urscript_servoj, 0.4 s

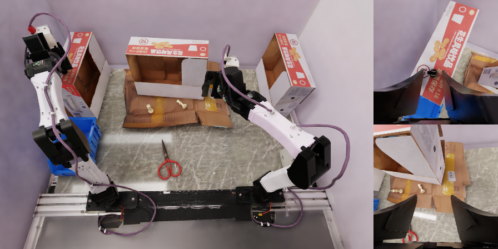R joints 31 82 71 -19 17 23, 384 -117 259, 88 17 -45, 9 -98 -20, 83. L joints 22 102 106 -36 1 0, 468 494 305, 80 32 -51, 37 -93 0, 46. Camera -191 45 943, 50 -6 -86, -5 -100 4
servoj([0.5473, 1.4307, 1.2412, -0.3369, 0.3014, 0.3968]) # right
rq_move(0) # right
servoj([0.3780, 1.7782, 1.8478, -0.6234, 0.0097, 0.0022]) # left
rq_move(115) # left

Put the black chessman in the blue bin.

servoj([0.3771, 1.7822, 1.8132, -0.5924, 0.0141, 0.0066]) # left
rq_move(254) # left
